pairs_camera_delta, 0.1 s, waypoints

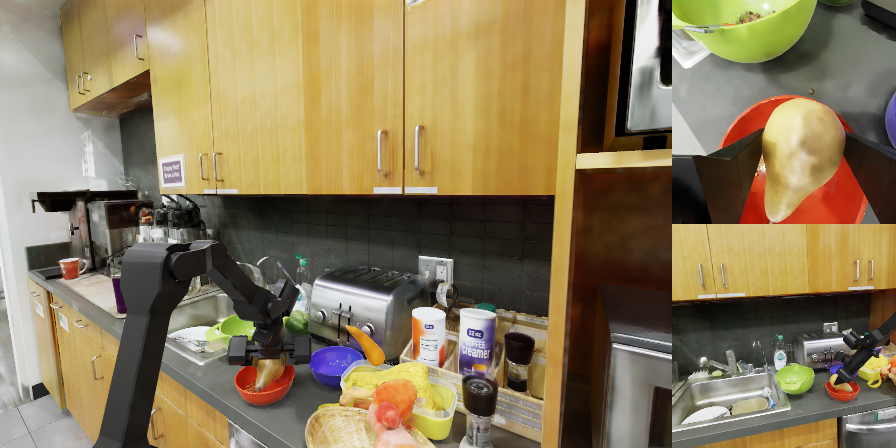R -159 341 793, -12 72 68, 99 4 13, 63. Camera 491, -2 -99 -12

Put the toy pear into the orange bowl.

position x=+0 y=+15 z=+0 rotation rx=-0.4 ry=+0.0 rz=+0.1 grip=-5
